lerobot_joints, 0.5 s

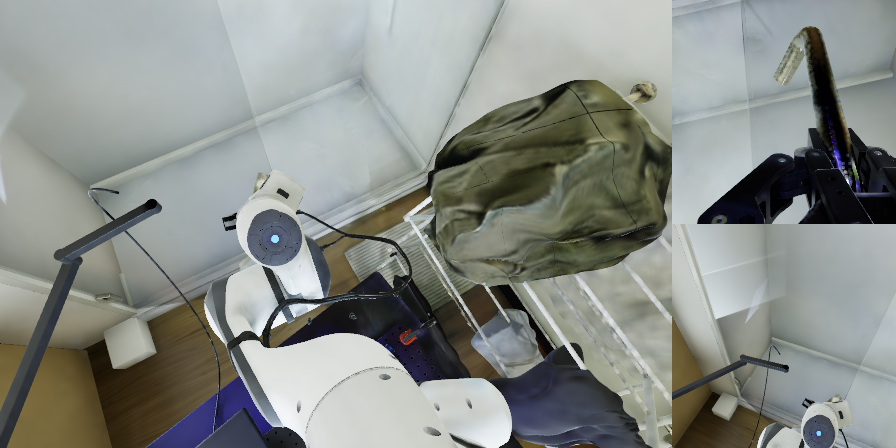R joints 64 -24 31 -156 20 167 9, 507 3 279, 54 -8 -84, 33 93 13, 22. Camera 154 63 1000, 29 -23 -93, -62 -78 0
{"j1.pos": 63.9, "j2.pos": -24.2, "j3.pos": 31.5, "j4.pos": -156.4, "j5.pos": 20.5, "j6.pos": 167.1, "j7.pos": 9.5, "grip.pos": 25}

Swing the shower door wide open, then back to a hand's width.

{"j1.pos": 69.7, "j2.pos": -44.3, "j3.pos": 40.7, "j4.pos": -165.9, "j5.pos": 24.1, "j6.pos": 157.0, "j7.pos": 25.3, "grip.pos": 0}
